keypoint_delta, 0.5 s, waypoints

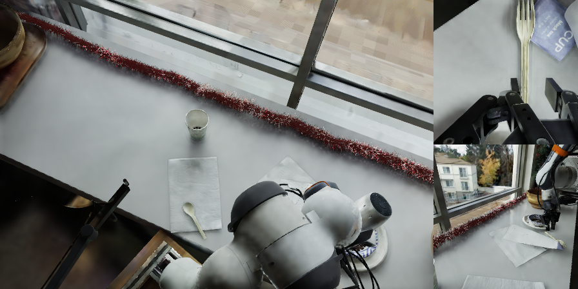R 347 1221 227, -25 95 -16, -55 0 84, 36. Camera 1270, 1 89 45, 100 -1 0

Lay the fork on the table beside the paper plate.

R505541495502500498498499506
